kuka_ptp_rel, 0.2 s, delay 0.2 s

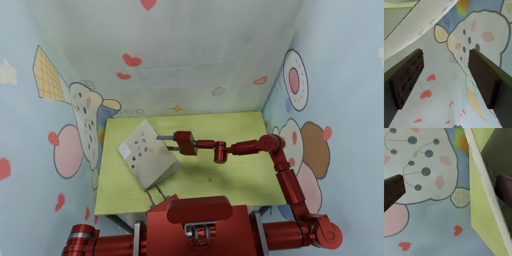R joints -165 -102 140 -77 -68 24 -82, 498 139 190, 23 95 -22, -6 -21 -98, 94. L joints 104 111 135 82 117 -75 -87, 293 202 114, 87 49 4, -49 86 11, 46. Camera -98 20 1218, 55 -3 -84, -7 -100 -1

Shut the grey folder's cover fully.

R: PTP_REL {A1 0.02, A2 -0.15, A3 -0.03, A4 -0.15, A5 0.71, A6 -0.03, A7 -0.52}
L: GRIP(46.4)
